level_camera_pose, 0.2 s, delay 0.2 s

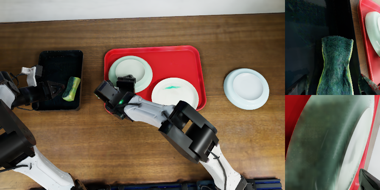R -57 864 385, 14 62 77, 3 -78 62, 61. L -334 833 354, 60 62 50, 76 -65 -11, 56. Camera 901, -1 93 36, 100 1 0
R486716346514562577503422562061 L417708339560562550576435489056

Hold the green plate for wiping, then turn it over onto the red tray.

R483704336510563577508422562062 L416706340562559552575435486055
